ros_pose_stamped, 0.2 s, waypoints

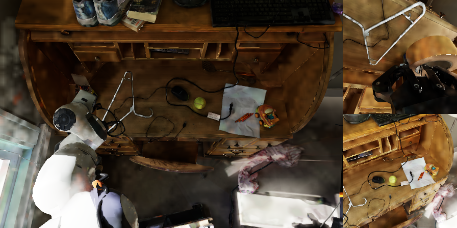R 682 187 325, 47 3 -88, -13 99 -3, 27. Camera 255 -106 1222, 34 -7 -94, -20 -98 0
pose: {position: {x: 0.6822, y: 0.1865, z: 0.3251}, orientation: {x: -0.066, y: 0.967, z: 0.000, w: 0.245}}
gripper: {position: 0.0270}

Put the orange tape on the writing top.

pose: {position: {x: 0.7146, y: 0.2188, z: 0.2654}, orientation: {x: -0.049, y: 0.960, z: 0.013, w: 0.276}}
gripper: {position: 0.0001}
